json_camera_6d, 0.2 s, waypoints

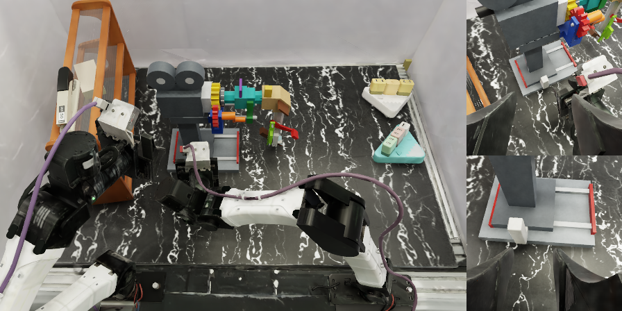R -86 33 924, -2 -66 75, 100 -4 0, 43. L -176 -24 722, 41 -59 70, 91 34 -24, 59. Camera 921, -4 -52 -85
{"right": {"position": [-0.086, 0.033, 0.924], "rotation": [-0.029, -0.750, -0.660, 0.999, -0.036, -0.003], "gripper": 0.043}, "left": {"position": [-0.176, -0.024, 0.722], "rotation": [0.094, -0.734, -0.673, 0.908, 0.341, -0.245], "gripper": 0.059}}

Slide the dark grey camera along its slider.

{"right": {"position": [-0.097, 0.034, 0.927], "rotation": [-0.028, -0.728, -0.685, 0.999, -0.005, -0.036], "gripper": 0.044}, "left": {"position": [-0.171, -0.050, 0.698], "rotation": [0.027, -0.686, -0.727, 0.908, 0.321, -0.269], "gripper": 0.058}}
